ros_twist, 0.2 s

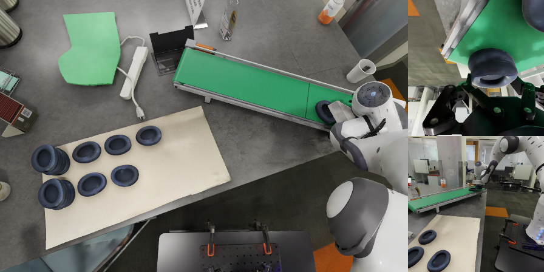R 633 -508 119, 21 -64 -74, 95 31 0, 77. Camera 291 202 818, 32 -9 -94, -1 -100 9

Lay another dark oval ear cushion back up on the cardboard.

twist: {linear: {x: -0.013, y: 0.014, z: 0.062}, angular: {x: 0.13, y: 0.05, z: 0.01}}
gripper: {position: 0.037}
